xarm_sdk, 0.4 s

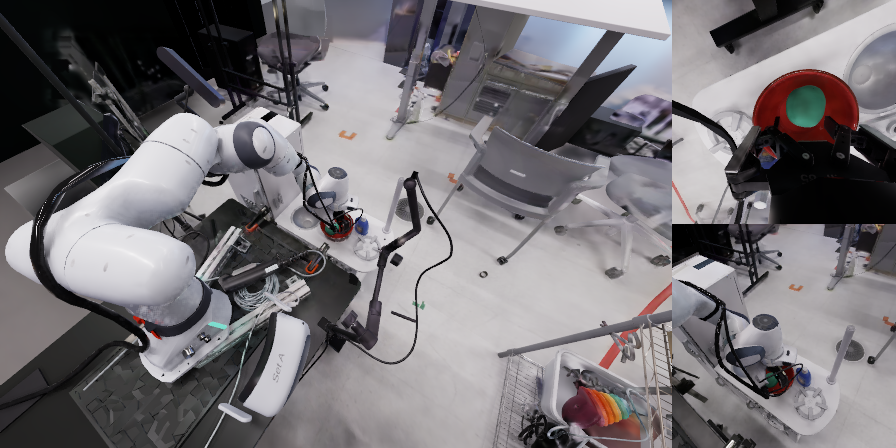R 602 11 60, 0 -1 -100, 28 96 -1, 77. Camera 73 -372 1035, 45 33 -83, 60 -80 1
arm.set_servo_cartesian([602.4, 10.7, 59.9, -179.3, 0.2, 163.7])
arm.set_gripper_position(748)

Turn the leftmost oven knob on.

arm.set_servo_cartesian([594.5, 11.8, 117.4, -180.4, 0.7, 165.2])
arm.set_gripper_position(749)
